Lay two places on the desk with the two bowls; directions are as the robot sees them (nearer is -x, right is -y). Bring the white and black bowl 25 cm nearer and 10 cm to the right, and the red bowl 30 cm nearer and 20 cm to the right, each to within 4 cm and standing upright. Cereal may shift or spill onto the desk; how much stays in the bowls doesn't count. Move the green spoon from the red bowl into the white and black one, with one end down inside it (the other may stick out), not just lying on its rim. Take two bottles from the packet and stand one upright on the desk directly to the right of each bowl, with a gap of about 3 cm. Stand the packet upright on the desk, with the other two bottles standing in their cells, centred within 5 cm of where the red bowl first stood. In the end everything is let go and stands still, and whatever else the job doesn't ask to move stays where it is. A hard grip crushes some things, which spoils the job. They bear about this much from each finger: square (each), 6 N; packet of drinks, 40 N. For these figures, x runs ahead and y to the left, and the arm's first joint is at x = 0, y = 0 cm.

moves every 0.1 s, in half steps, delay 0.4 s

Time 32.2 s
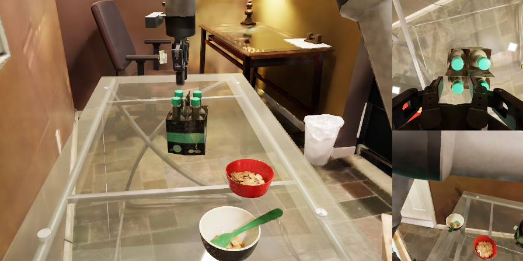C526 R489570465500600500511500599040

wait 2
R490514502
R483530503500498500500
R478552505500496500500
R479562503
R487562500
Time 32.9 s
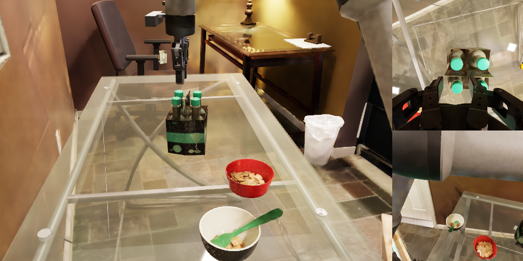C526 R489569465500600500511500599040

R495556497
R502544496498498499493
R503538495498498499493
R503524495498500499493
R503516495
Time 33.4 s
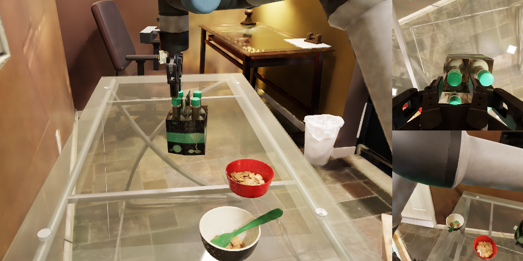C526 R484580467500600501510499600040

R503510495498500499467
R503508495498498499467
R503508495498500499468
R502504496498500499476
R502502496500500500476
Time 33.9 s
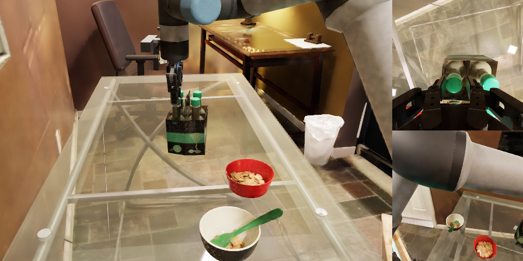C526 R484585467500600501510499600032

R502502496498500499476
R502492496
R502480496
R501454498
R500432500
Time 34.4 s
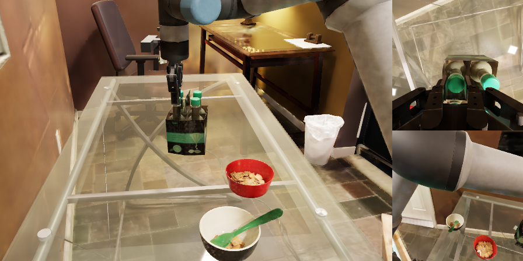C526 R485585466500600501509499600024

R499400502
R500384500
R499378502
R500386500
R499408502
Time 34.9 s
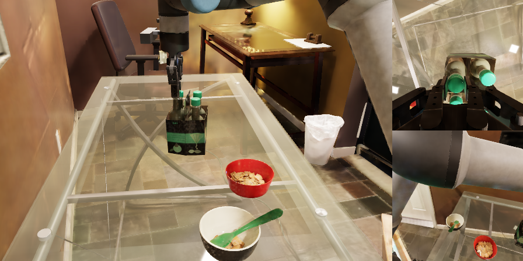C526 R485577466501600499509501600024

R500424500
R500456500
R500476500
R500490500
R500490500
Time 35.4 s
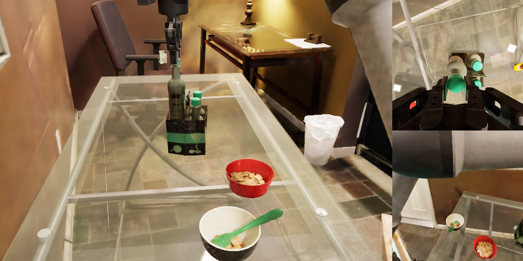C526 R485556466501600499509501600024

R500490500
R500490500
R500492500
R500494500
R500496500
hold
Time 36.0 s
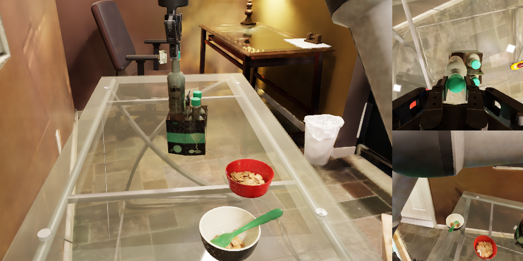C526 R485552466501600499509501600024

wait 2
R495498482
R491498463
R482500428
R480504405
R498508380
R517510371
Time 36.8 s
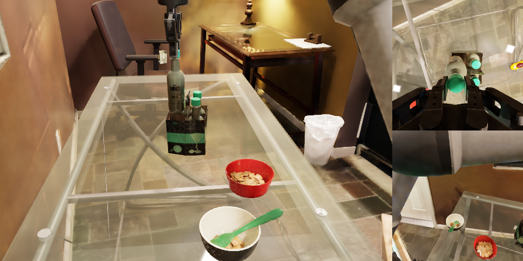C526 R484551464500600500509500600024

R551514374
R571516383
R589518391
R591518392
R592518395
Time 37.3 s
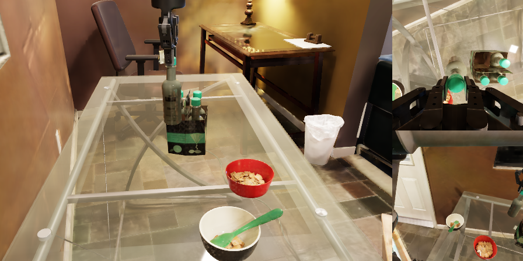C526 R484551441500600500510500600024

R594518396
R594520396
R594520396
R583542406
R572564419
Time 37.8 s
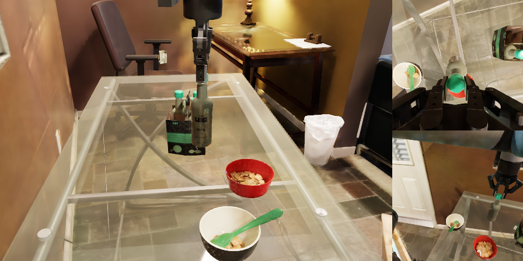C526 R504553417500600500509500600024

R546594448
R526604472
R509606491
R505602494
R504580495
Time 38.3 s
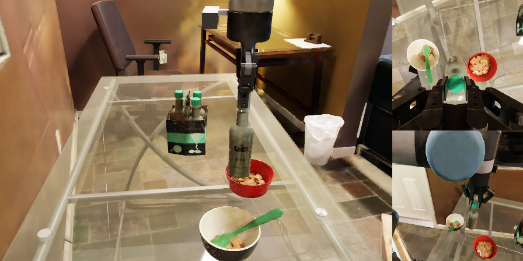C526 R522561396500600501509499600024

R505562494
R505542494
R503538493
R503526495
R505518494
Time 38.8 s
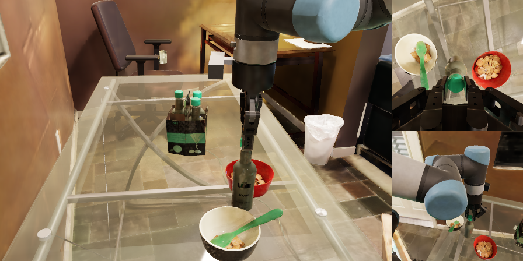C526 R524580394499600501510499600024

R505514494498500499519
R505514494498500499519
R503512493498500499519
R503510493498500499511
R503508495
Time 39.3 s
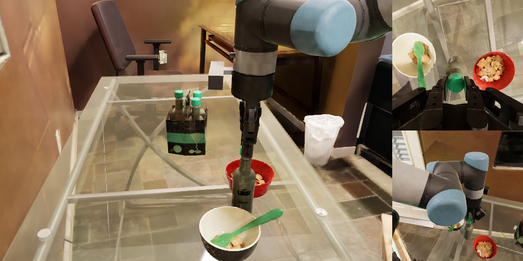C526 R524584394499600501510499600024

R502506496
hold
hold
hold
hold
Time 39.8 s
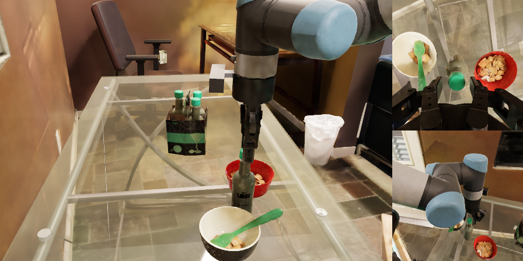C526 R524585394499600501510499600042

R500482500
R500462500
R498428510
R495406520
R483414565
R473438602
R465466634
R464476635
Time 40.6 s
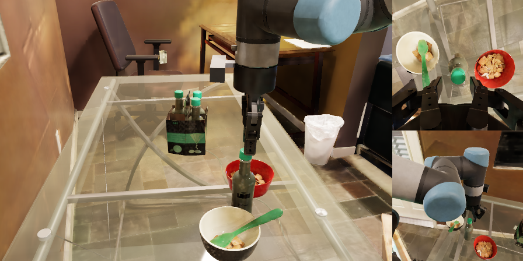C526 R524578394500600500510500600042

R465482638
R465482638
R465484638
R466484636
R466490636
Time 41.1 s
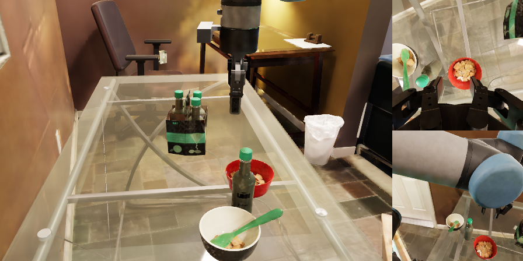C526 R518568417500600500510500600042

R465494638
R466504636
R467508634
R473512615
R476510599
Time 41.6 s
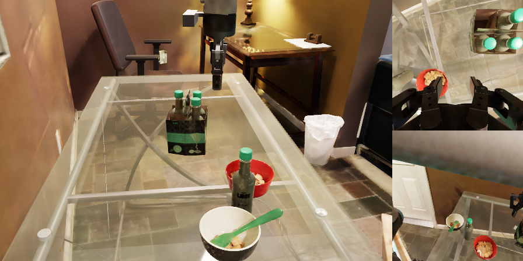C526 R511566448500600500510500600042

R484506568
R487504547
R494498522
R497496512
R499494506
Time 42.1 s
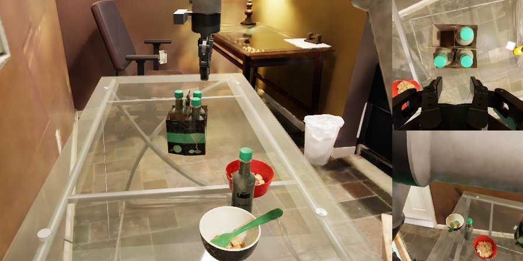C526 R504569474500600500510500600042

R499494506
R499494506
R500496504
hold
hold
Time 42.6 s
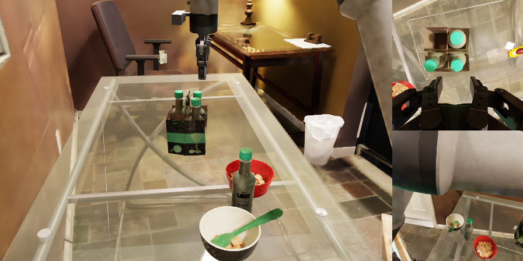C526 R503570478500600500510500600042

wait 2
R491514500500498500500
R483530499
R478552499498496499500
R481566498
R488568497
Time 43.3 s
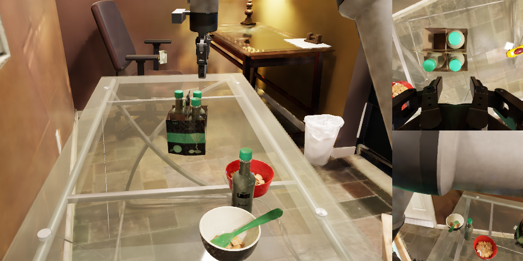C526 R503569478500600500510500600042

R496560494
R499546493500498500491
R501538494500498500491
R501524494498500499492
R501514494
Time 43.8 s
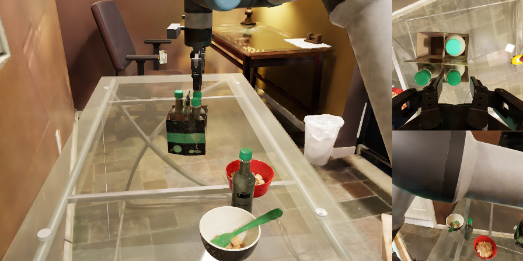C526 R500580479500600500508500600042

R501508494498500499467
R500506496500500500467
R500504496500500500468
R500504496498500499476
R500504496498500499476
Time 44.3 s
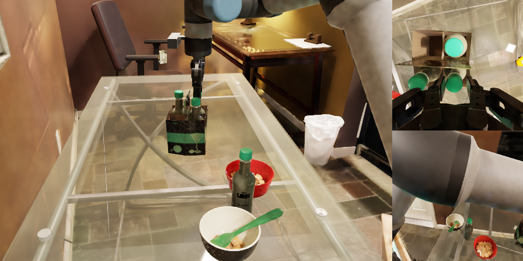C526 R500585479500600500508500600033

R500502496500500500476
R500492496
R500480496
R499454497
R498432499
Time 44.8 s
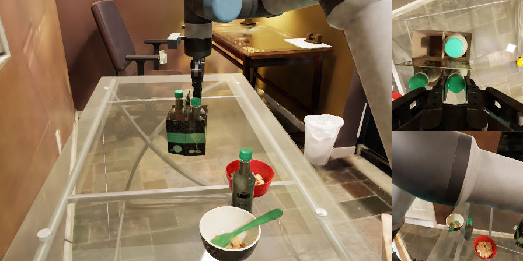C526 R500585479500600500508500600024

R497402501
R497384501
R497378501
R497386501
R499408502
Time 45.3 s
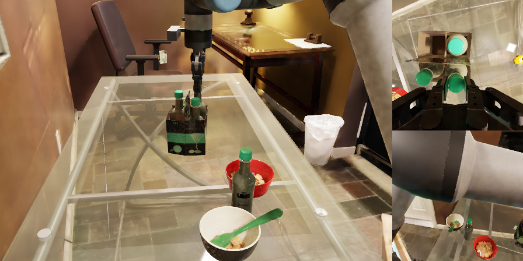C526 R500578478500600499508501600024

R499424502
R498456499
R498474499
R498488499
R500490500
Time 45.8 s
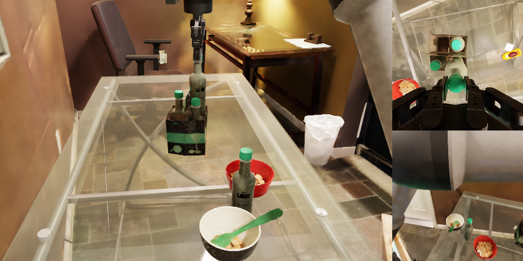C526 R500557478500600499508501600024

R500490500
R500492500
R500494500
hold
hold
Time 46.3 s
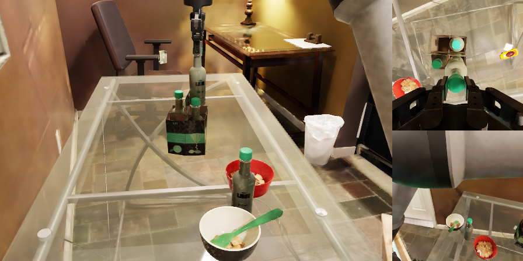C526 R500553478500600500508500600024

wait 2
R514502489
R531504477
R560506455
R580510440
R602516426
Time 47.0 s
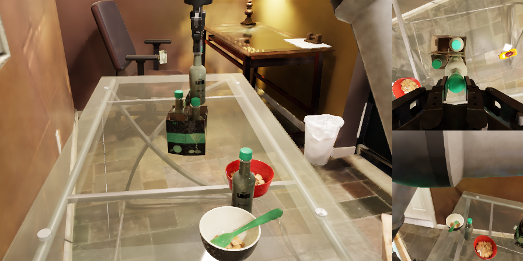C526 R500552478500600500508500600024

R610518418
R616518415
R614518414
R604538422
R593558431
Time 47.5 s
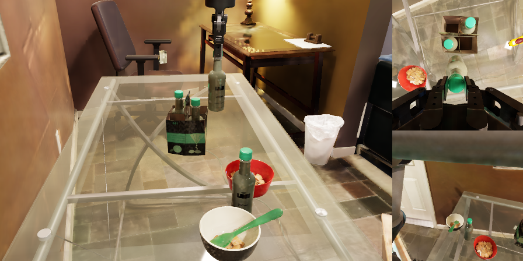C526 R516553466499600501507499600024

R561588453
R537604473
R511610490
R507606494
R502584496
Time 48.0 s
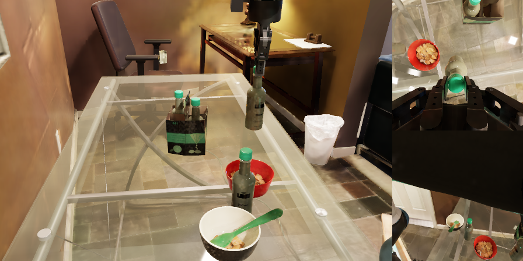C526 R539561449499600501508499600024

R503564495
R503544495
R503540493
R503528493
R503520493
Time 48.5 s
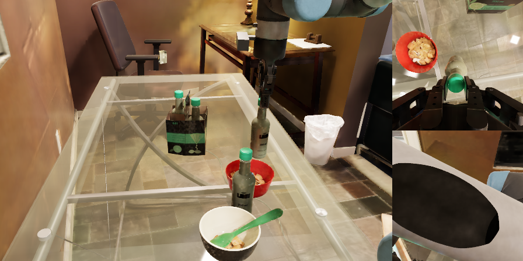C526 R542580448499600502508499600024

R503514495496500498519
R503514495496500498519
R502510496498500499519
R501504498498500499511
hold
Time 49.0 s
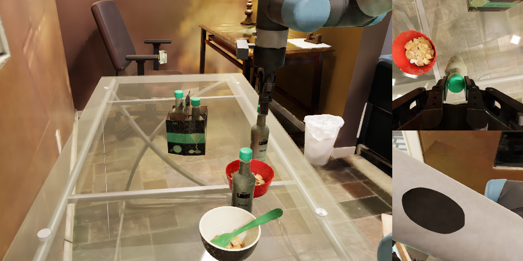C526 R542584447499600501508499600024

hold
hold
hold
R499480502
R499462502
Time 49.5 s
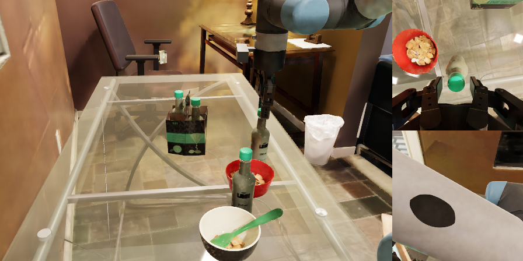C526 R542586447500600499508501600043

R494428504502504501500
R489406506502508501500
R461414517502534501500
R437440526502554501500
R420468531502570501493
R420476531500568500493
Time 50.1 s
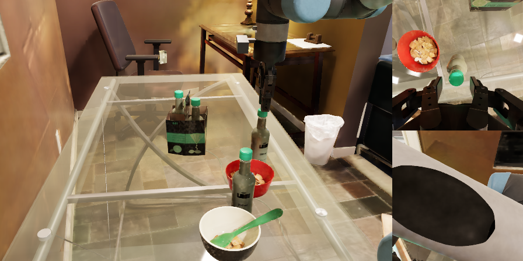C526 R542578447500600499509501600043

R420484531500570500490
R419484533500570500500
R420488531500570500494
R421488532500568500500
R421494532500568500494
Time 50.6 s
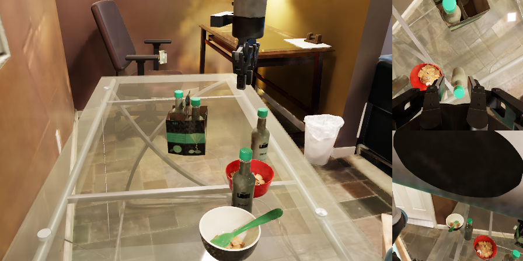C526 R527568452500600500551500586036

R421498532500568500500
R422506530500568500494
R422510530500568500500
R433514526500560500495
R443514522500550500500
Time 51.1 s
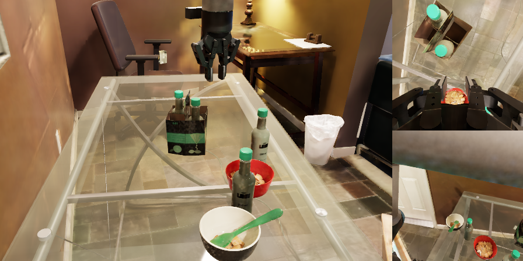C526 R511566459500600500586500551030

R463510514500534500500
R473506510500522500500
R487500505500510500500
R492498503
R497498501
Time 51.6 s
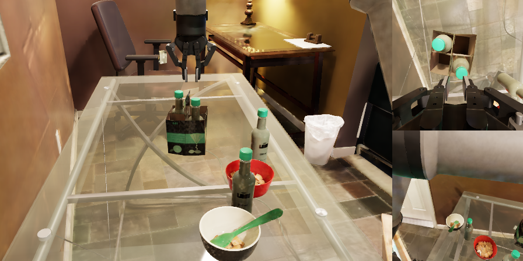C526 R494569465500600499600500500021

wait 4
R499514513
R500530524
R500554529
R501566527
R501566516
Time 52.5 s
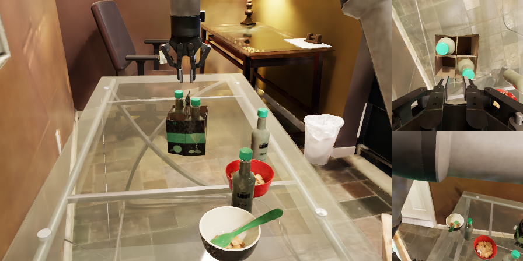C526 R492570466500600499600500493021

R504560506
R503548497500500500491
R503540497500500500491
R503524497500500500491
R505514498
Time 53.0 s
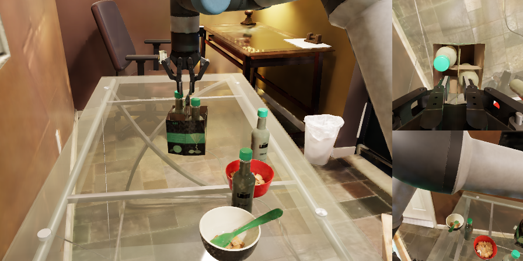C526 R491581471500600500600500493021

R503508497498500499488
R503508497498500499488
R503508497498500499489
R503506497
R503504497
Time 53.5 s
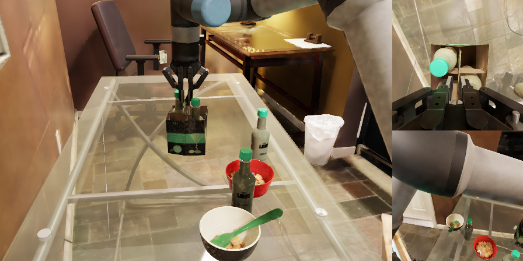C526 R491586472499600501600501493012

R503504497
R503490497
R503476497
R503456499
R502442501
R501454503
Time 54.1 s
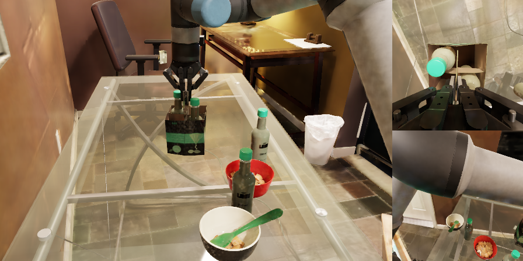C526 R491587471500600500600500493003

R501472503
R500484504
R500484504
R498488504
R499492502
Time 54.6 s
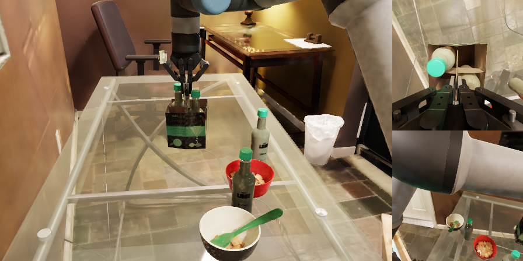C526 R492581471500600499600499493003

R499496502
hold
hold
hold
R491498487
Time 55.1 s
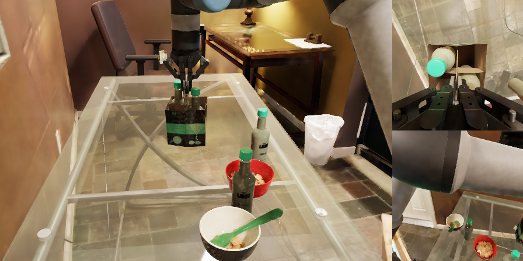C526 R492579471500600500600500493003

R482498472
R467496447
R458498432
R444500411
R437502398
R432502390
R432502390
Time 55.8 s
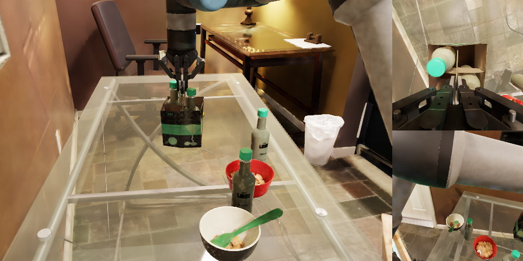C526 R488578466500600500600500493003

R433504388
R433508388
R433510388
R433510388
R433510388
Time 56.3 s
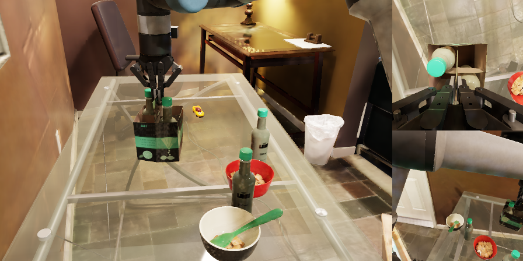C526 R474576446499600500600501493003

R433512388
R434514390
R436516394
R447526414
R457538432
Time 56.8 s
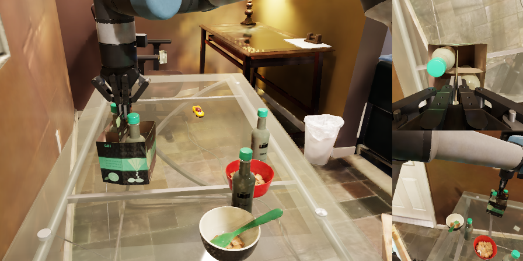C526 R456577419499600500600501493003

R475546462
R491550481
R503544495
R504538495
R504526495
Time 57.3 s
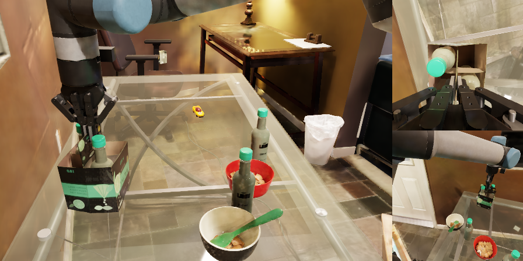C526 R444580399499600500600501493003

R504520495
R504518495499500497518
R504518495499500497518
R504516495499500497518
R505516494497500497506
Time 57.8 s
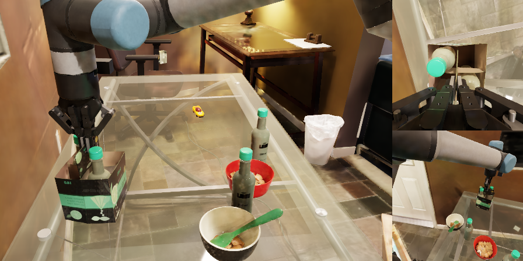C526 R443585398499600501600501493003

R504512495
R502510496
R501504498
hold
hold
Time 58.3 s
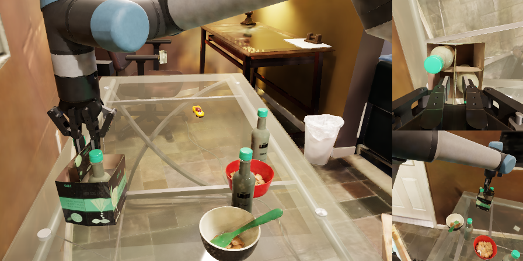C526 R443586398500600500600500493021

hold
R500484500
R500466500
R501430498
R501404498
R515386481501500503526
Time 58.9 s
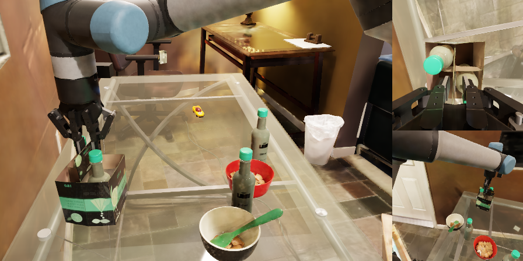C526 R443587398500600500600500493021

R527384464501500503526
R536400450503500503540
R535420452502500501534
R526446463502500501530
R518462475502500501517
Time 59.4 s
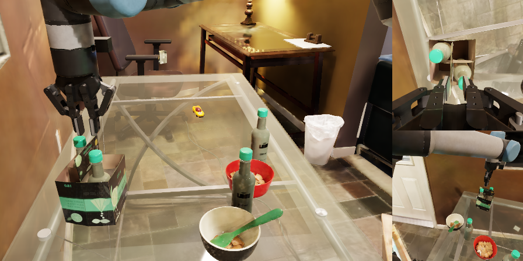C526 R446571395501600499600499493028

R508480488501500503508
R504488495
R500492500
R502494501
R502494501
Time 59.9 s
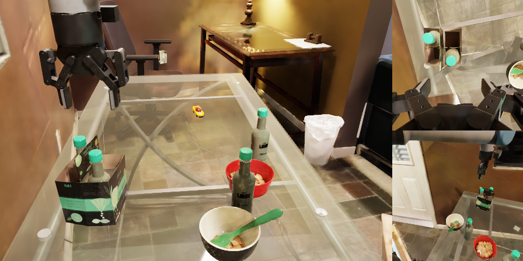C526 R452558387501600500600499493077

R500494500
hold
hold
hold
hold
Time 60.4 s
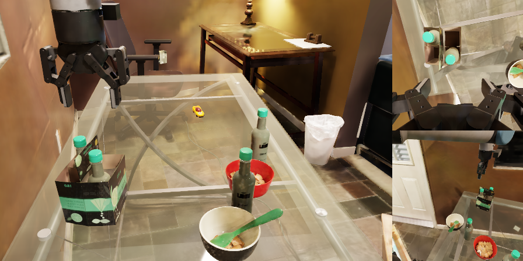C526 R452557386500600500600500493077

hold
hold
hold
hold
hold
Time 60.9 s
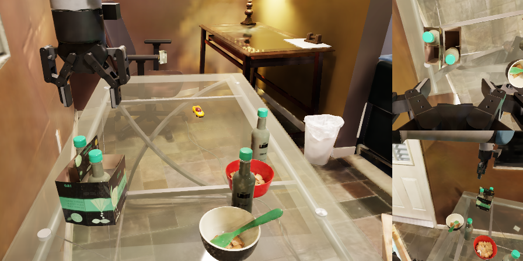C526 R452557386500600500600500493077

hold
hold
hold
hold
